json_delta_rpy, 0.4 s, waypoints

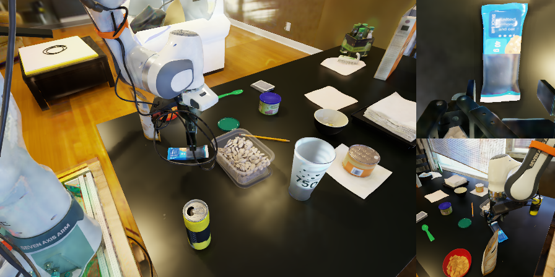R 408 128 66, -1 1 -100, 51 86 0, 74. Camera 159 -396 575, 38 65 -65, 85 -53 -3

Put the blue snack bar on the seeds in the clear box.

{"arm": {"position": {"x": 2.3, "y": -0.7, "z": -52.5}, "rotation": {"roll": -0.4, "pitch": -0.5, "yaw": -0.4}}}
